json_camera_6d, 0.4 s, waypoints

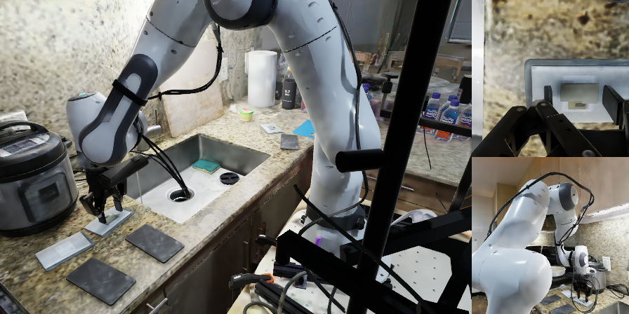R -352 161 876, 0 89 46, -45 42 -79, 57. Camera 577, 0 -88 -47
{"arm": {"position": [-0.352, 0.161, 0.876], "rotation": [0.895, 0.204, -0.396, -0.445, 0.415, -0.793], "gripper": 0.057}}

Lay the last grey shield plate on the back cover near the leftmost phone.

{"arm": {"position": [-0.261, 0.090, 0.876], "rotation": [0.897, 0.204, -0.393, -0.443, 0.415, -0.795], "gripper": 0.056}}
